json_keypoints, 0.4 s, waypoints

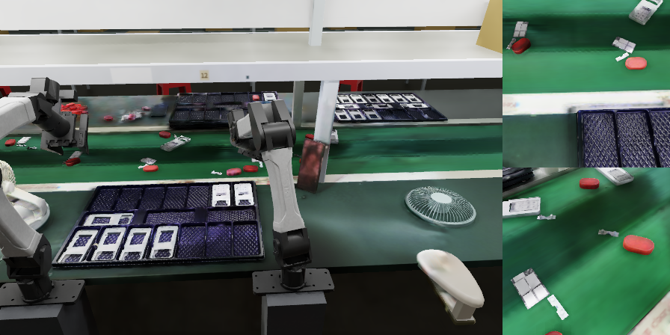R 532 -272 79, 68 -53 -51, -63 -77 -5, 74. L 338 302 217, 74 -3 -67, -3 -100 1, 73. Camera -635 -169 677, 88 -5 -48, -6 -100 0
{"right": {"points": [449.7, -208.7, 139.6, 561.2, -235.7, 80.9, 501.9, -308.2, 76.5]}, "left": {"points": [248.8, 305.5, 297.5, 336.2, 255.8, 217.2, 338.9, 348.8, 216.4]}}

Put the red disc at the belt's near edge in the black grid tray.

{"right": {"points": [496.2, -248.0, 136.8, 603.6, -293.5, 82.1, 533.3, -355.0, 75.4]}, "left": {"points": [248.7, 305.5, 297.1, 336.0, 255.8, 216.6, 338.6, 348.8, 215.8]}}
